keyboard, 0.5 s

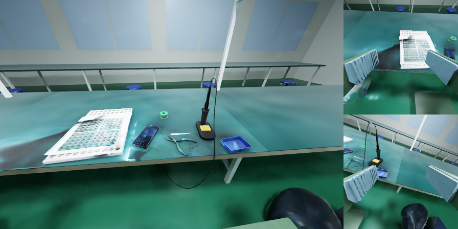R 447 116 186, -11 36 93, 93 -28 22, 86. L -507 121 227, -10 63 77, 99 0 13, 86. Base. Head -6 30. Camera 387, 0 52 86, 100 0 0

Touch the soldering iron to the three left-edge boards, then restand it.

L> x1 B 19 15 0.3
